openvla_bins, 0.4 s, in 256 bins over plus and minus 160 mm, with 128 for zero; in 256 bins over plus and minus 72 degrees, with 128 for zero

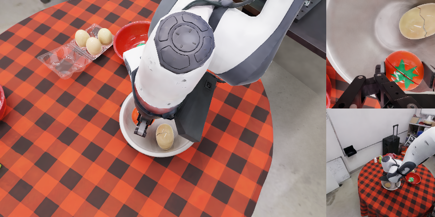R -45 18 593, -20 28 94, -33 89 -33, 55. Camera 599, 1 -45 -89

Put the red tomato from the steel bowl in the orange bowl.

120 49 150 114 150 172 44
